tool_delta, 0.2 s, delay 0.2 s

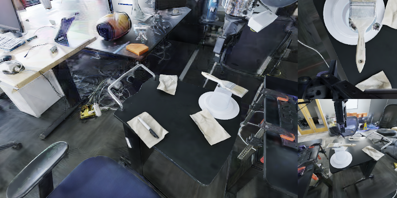R 298 338 589, 1 100 0, -73 0 -68, 88. Camera 577, -1 70 72, 100 1 0

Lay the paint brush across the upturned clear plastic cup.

R504502499499500500501
